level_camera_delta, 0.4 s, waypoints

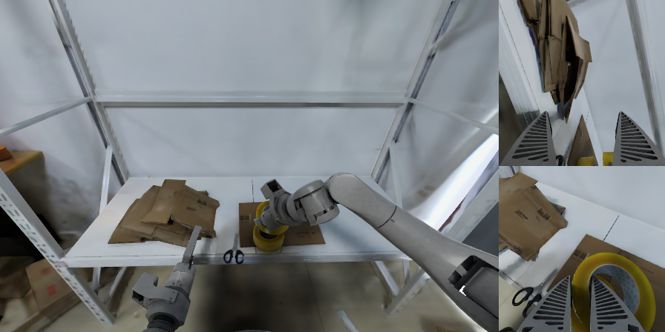R 50 558 518, -29 78 56, 84 -7 54, 34. L -175 573 421, 4 19 98, 27 -95 17, 119. Base. Camera 673, 1 54 84, 100 -1 0

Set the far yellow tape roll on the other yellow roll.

R492508476498495500466 L500500500500500500500 B500500500
